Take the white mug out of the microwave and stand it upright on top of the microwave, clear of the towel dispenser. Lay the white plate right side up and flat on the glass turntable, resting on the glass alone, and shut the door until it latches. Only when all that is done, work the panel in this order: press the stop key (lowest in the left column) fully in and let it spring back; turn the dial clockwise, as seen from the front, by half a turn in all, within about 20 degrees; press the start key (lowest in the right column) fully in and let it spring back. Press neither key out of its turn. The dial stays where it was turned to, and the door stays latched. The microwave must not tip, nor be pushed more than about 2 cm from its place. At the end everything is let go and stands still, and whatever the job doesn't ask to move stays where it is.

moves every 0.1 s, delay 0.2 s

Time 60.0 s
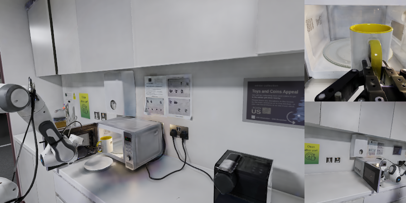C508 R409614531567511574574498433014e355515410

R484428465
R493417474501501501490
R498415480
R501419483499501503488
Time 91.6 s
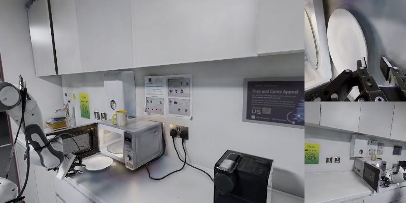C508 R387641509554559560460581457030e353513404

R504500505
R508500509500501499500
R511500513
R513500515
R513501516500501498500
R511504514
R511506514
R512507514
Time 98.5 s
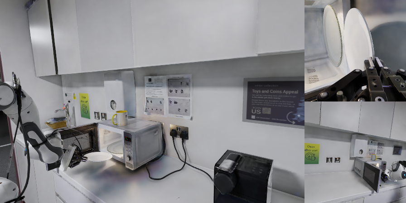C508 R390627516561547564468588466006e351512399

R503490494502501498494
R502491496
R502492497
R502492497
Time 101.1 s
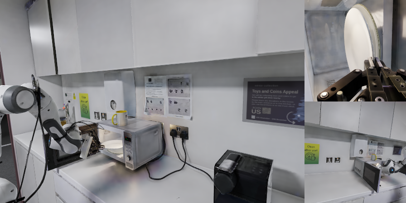C508 R414619542568539562471592474006e359517417

R523516536496497504494
R521517531495498505494
R519516528494498505494
R517516524494498506494
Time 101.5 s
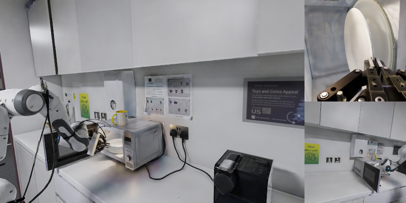C508 R420619551567540562471591472006e363521424

R516516522494498507494
R514516520495498506494
R513516518495498506494
R511516516496497505494
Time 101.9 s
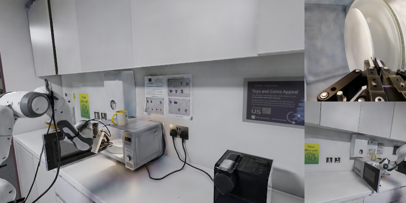C508 R424620555565546560467589468006e366524428

R509515514496497505494
R508513512497497504494
R506512510497498503494
R505514508497498503514
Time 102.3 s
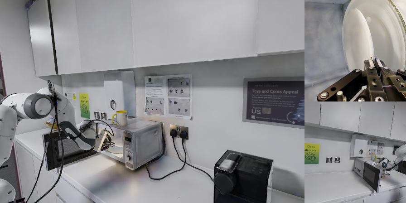C508 R426622558564550559464587466006e368526430

R504516507497498504506
R504518506496498505514
R503521506495498506505
R504524505495497506513
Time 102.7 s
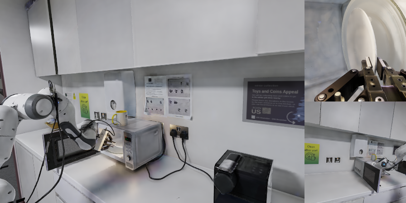C508 R426622559563551558463586465014e369526431

R503526505495497507506
R504524505496497506505
R504521505496498505500
R501517503497498503500
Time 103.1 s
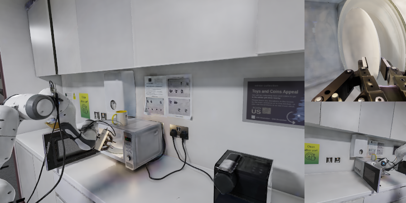C508 R426623559561555556460583462027e369527431

R498514500498498503500
R495513497499497503500
R492511495499497503500
R491510493499498503500
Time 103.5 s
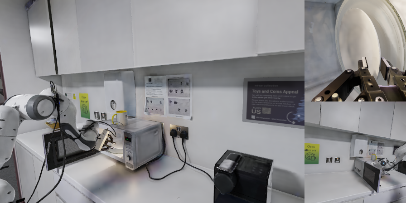C508 R427624559561557556459582461027e370527432

R490509490499498502500
R490508489499498502500
R490507488499498502500
R490506488
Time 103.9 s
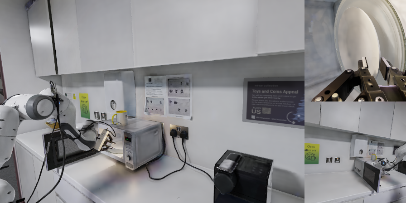C508 R425624558560557556459582460027e369527431

R490506488
R492507490
R494510491
R495512493
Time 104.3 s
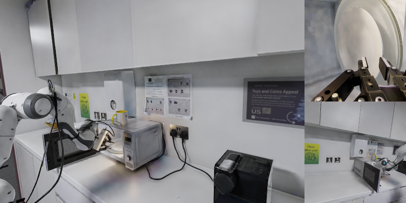C508 R423623557560557556459582460027e368525430

R496514493
R496514494
R497514494
R497512496
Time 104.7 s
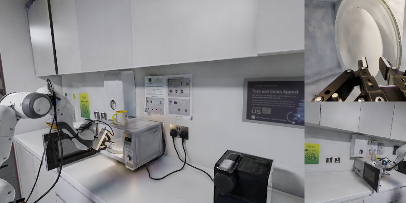C508 R423622556560557556459582460027e368525429

R498508498
R499505500
R501502501
R501501502
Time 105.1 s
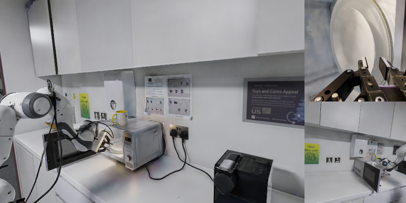C508 R422625555559558556459581459027e368525429

R501501502
R500501503
R500501503
R500501503
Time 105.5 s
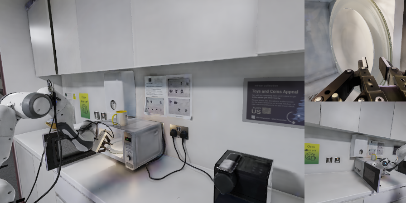C508 R422625554558559556458581459027e368525429

R501501502
R502501502
R502500502
R501499503
R501499503
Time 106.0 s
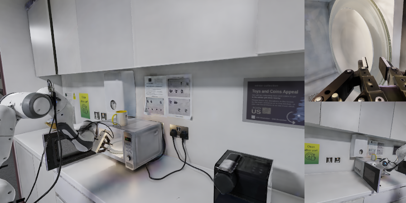C508 R422626554558559556458581459027e368525429

hold
hold
hold
hold
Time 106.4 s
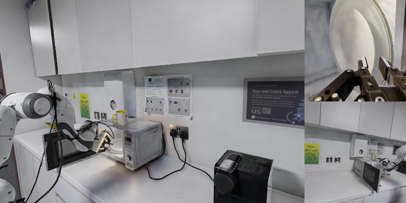C508 R422625555558558556458581459027e368525429

hold
R490496489499498497500
R481492478499497493500
R472488467499496490500
R468483457499496488500
R466478451499496487500
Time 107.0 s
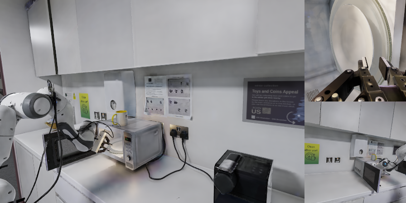C508 R420626555558557558462582457027e367524428

R475479457500498490500
R475480456498498489500
R474482455497497487500
R470483452496496485500
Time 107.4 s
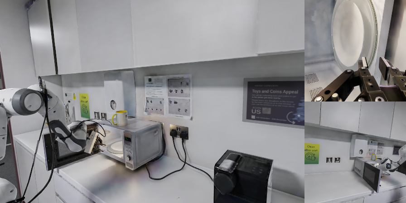C508 R410623547559553561472584454027e362519421

R476485459496497487500
R475485458495496487500
R474485457493495485500
R471486454491494484500
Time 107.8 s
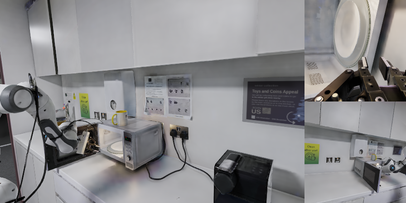C508 R402621539561549562482585450027e357516413

R467486452491494483500
R466485451491495483500
R466485450490495483500
R466486450490495483474
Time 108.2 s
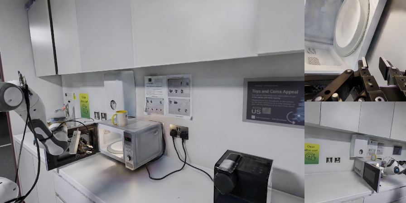C508 R392619532561546564497582443027e353513405

R467487451490495483474
R467488451491496483476
R479489460493498486486
R479490461493498487495
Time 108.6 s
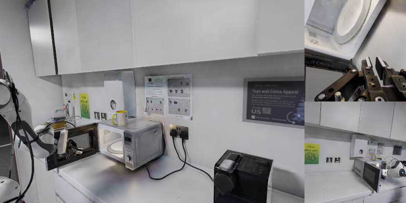C508 R379616523562544565513576437010e348511396

R478491461492497486500
R472491459491497485500
R480492465493498487500
R479491464493498487500
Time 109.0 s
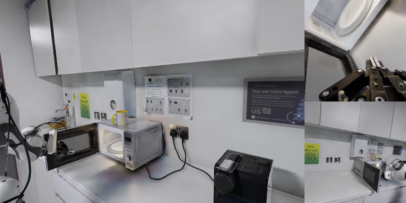C508 R368615516562542566524570433000e345511388

R479491463493498486500
R474491460492497485500
R482492466494498488500
R482492465493498487500
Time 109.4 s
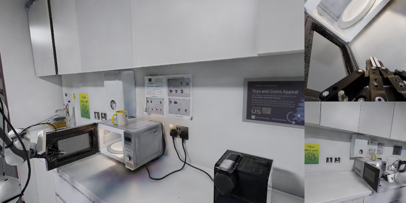C508 R358614510563540567534563430000e343511382

R482492464492498486500
R477492462491497485500
R484493467494498487500
R482492470493498486500
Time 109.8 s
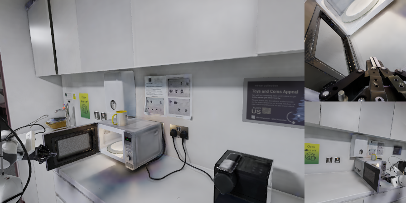C508 R347613504562539568544555429000e342512377

R481493472492498485500
R476494473490498484500
R471493485489498483500
R468494497487498483500
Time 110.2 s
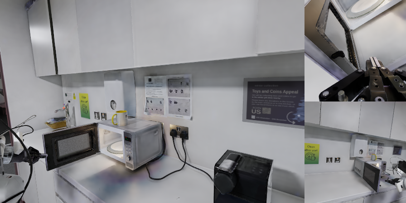C508 R337612498562536569554545428000e342512373

R471497506487499484500
R472503516486500485500
R473507522485501485500
R474508526485501486500
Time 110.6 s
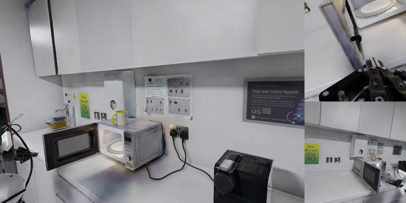C508 R325608497562533571564531429000e340512377

R479508533484501485500
R484507539484500483500
R490506537486500484500
R506506537487500486500
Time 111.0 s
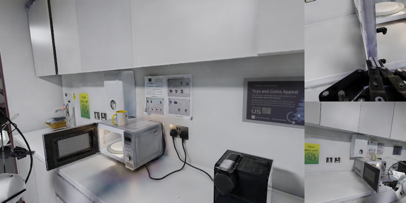C508 R316608505564534568569514429000e338512391

R521506537488499487500
R526503530491499488500
R535501526491499488500
R539501522489497487500
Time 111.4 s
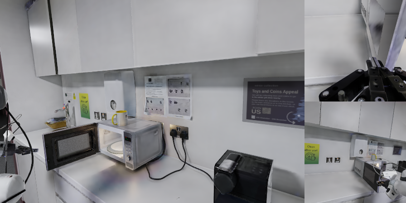C508 R315610517566534567571498430000e337514404

R533500516490497489500
R537500501488496487500
R539500486486495484500
R543500472484495482500
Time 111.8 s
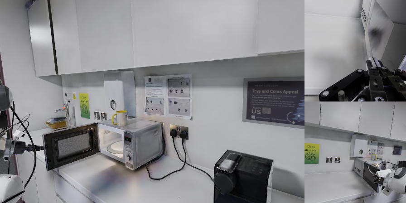C508 R325610524568532566572486432000e338515408

R547497462485494482500
R543493465488496485500
R546491464490496486500
R548491463490496486500
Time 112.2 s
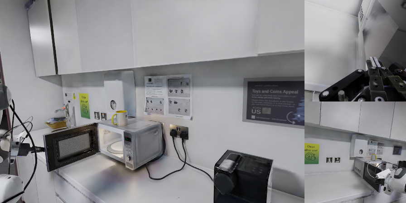C508 R333612521569532564572467439000e339514404

R551493461490496486500
R543493467492498488500
R545493468492498488500
R547493469491498488500
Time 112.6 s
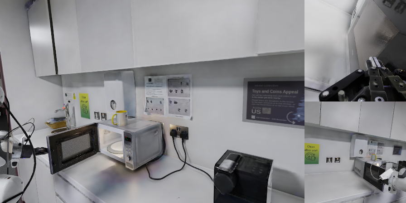C508 R343611513570530564570454445000e340512395

R553495468490497487500
R545495472492498489500
R547495472492499489500
R548495473491498488500
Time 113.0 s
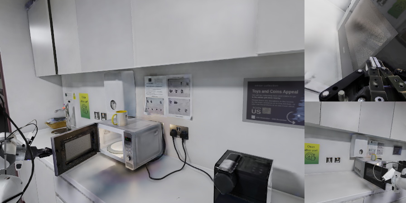C508 R353611508571528564566444451000e341511387

R554495473490498487500
R545496476491499490500
R547496477491499490500
R548495479491499489500
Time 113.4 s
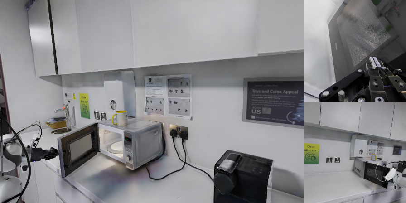C508 R364611503572526564562434457000e342512380

R554496480490499487500
R545497481491500490500
R546498483490500490500
R547498485490499489500
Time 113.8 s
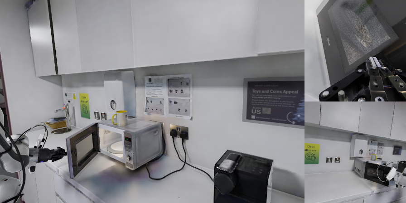C508 R376610500573525563556426463000e343512376

R553498486489499488500
R544499486491500490500
R544500489490500490500
R544500492489500489500
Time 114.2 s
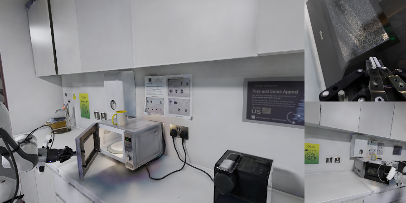C508 R388610499574523563550419470000e343512376

R550501494488499488500
R541503495490500491500
R543504500489501491500
R544504505489500491500
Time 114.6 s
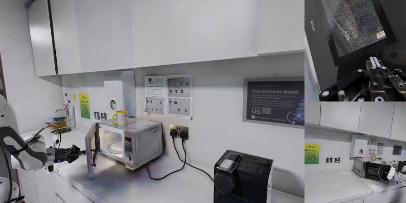C508 R400609498575520563542412478000e344512377

R549504509487500490500
R541505507489501492500
R542506510489501492500
R542506513488500491500
